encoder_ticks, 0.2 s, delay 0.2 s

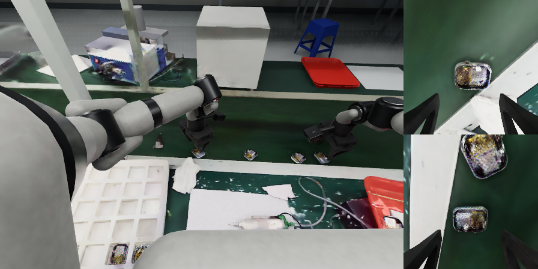R joints -22 63 -25 -97 -26 1 -77, 498 -369 50, -1 1 -100, 99 16 -1, 63. L joints -47 15 -56 -80 7 82 -42, 525 76 49, 0 1 -100, -81 -59 -1, 63. Torso joints 600. Base. Camera 63 60 580, 69 0 -72, -1 -100 0
1797,2769,1763,946,1754,2059,1171,63,1511,2217,1413,1142,2126,2983,1567,63,600,0,0,2048

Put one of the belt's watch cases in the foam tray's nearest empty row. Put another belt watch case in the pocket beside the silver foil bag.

1795,2769,1763,946,1752,2058,1171,64,1511,2215,1413,1142,2127,2980,1569,64,600,0,0,2048
